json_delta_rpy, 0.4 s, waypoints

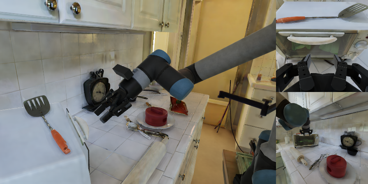R 592 -29 202, 67 41 -62, 52 -86 0, 51. Camera 480 513 466, -1 -95 -31, -100 -1 5

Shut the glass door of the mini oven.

{"arm": {"position": {"x": -21.7, "y": -11.6, "z": 36.5}, "rotation": {"roll": -0.1, "pitch": -0.5, "yaw": 0.0}, "grip": 1.00}}
